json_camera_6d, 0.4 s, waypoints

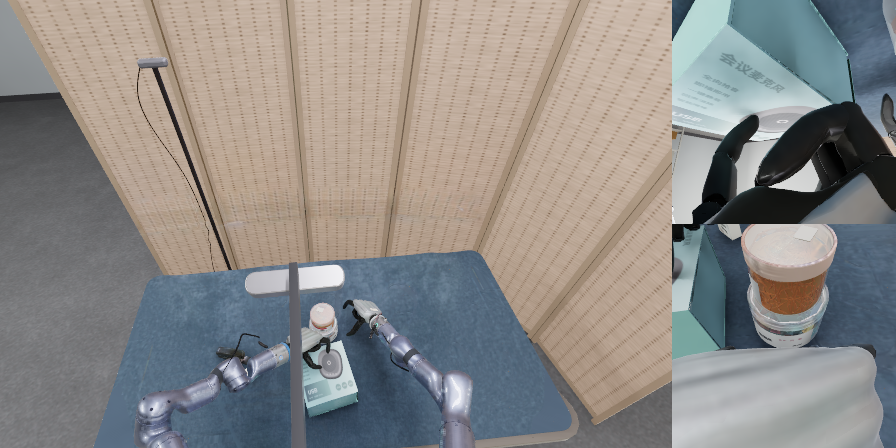R 43 357 1274, -77 51 39, -10 -70 71, 99, tips -17 70 141, -22 153 145, -31 82 98, -43 82 79, -60 84 69. L -41 441 1138, 66 70 28, 41 -65 64, 48, tips 1 83 131, 14 121 155, 20 80 97, 33 81 78, 48 86 68. Camera 1221, -2 -71 -71
{"right": {"position": [0.043, 0.357, 1.274], "rotation": [-0.633, -0.501, -0.590, -0.103, -0.701, 0.705], "gripper": 0.099, "thumb": [-0.017, 0.070, 0.141], "index": [-0.022, 0.153, 0.145], "middle": [-0.031, 0.082, 0.098], "ring": [-0.043, 0.082, 0.079], "little": [-0.060, 0.084, 0.069]}, "left": {"position": [-0.041, 0.441, 1.138], "rotation": [-0.627, 0.303, 0.718, 0.414, -0.651, 0.636], "gripper": 0.048, "thumb": [0.001, 0.083, 0.131], "index": [0.014, 0.121, 0.155], "middle": [0.020, 0.080, 0.097], "ring": [0.033, 0.081, 0.078], "little": [0.048, 0.086, 0.068]}}

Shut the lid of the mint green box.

{"right": {"position": [0.041, 0.357, 1.273], "rotation": [-0.633, -0.499, -0.591, -0.105, -0.702, 0.705], "gripper": 0.103, "thumb": [-0.017, 0.070, 0.141], "index": [-0.022, 0.152, 0.145], "middle": [-0.031, 0.082, 0.098], "ring": [-0.043, 0.082, 0.079], "little": [-0.060, 0.084, 0.069]}, "left": {"position": [-0.047, 0.422, 1.127], "rotation": [-0.629, 0.315, 0.711, 0.395, -0.658, 0.641], "gripper": 0.046, "thumb": [0.001, 0.083, 0.131], "index": [0.014, 0.121, 0.155], "middle": [0.020, 0.080, 0.097], "ring": [0.033, 0.081, 0.078], "little": [0.048, 0.086, 0.068]}}
